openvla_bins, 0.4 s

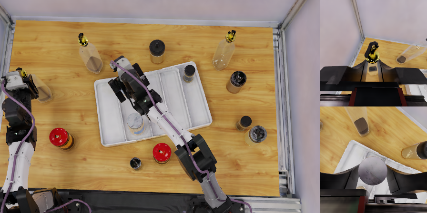R -127 -87 1426, -44 -43 79, 81 -57 14, 76. L -472 -101 1305, -18 -89 43, 98 -19 4, 29. Camera 1465, 0 -25 -97

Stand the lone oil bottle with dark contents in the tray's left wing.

138 129 84 129 127 129 217 133 130 123 120 130 127 46
